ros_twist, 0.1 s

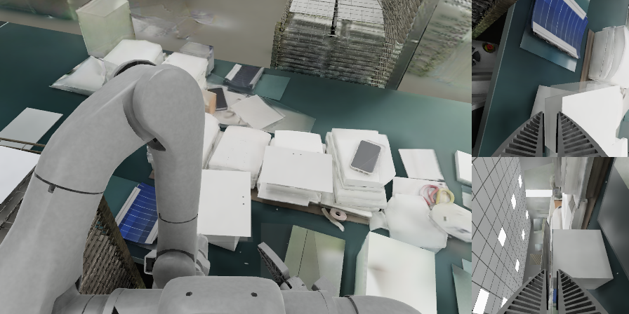R 319 -107 130, 86 52 0, 0 0 -100, 13. L 321 72 164, 67 -2 -74, 74 -1 67, 17. Camera -109 -4 982, 67 -3 -74, -1 -100 3

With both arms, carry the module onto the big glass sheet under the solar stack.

right_twist: {linear: {x: -0.001, y: 0.002, z: 0.003}, angular: {x: 0.00, y: 0.00, z: 0.00}}
right_gripper: {position: 0.012}
left_twist: {linear: {x: 0.000, y: 0.000, z: 0.000}, angular: {x: 0.00, y: 0.00, z: 0.00}}
left_gripper: {position: 0.017}
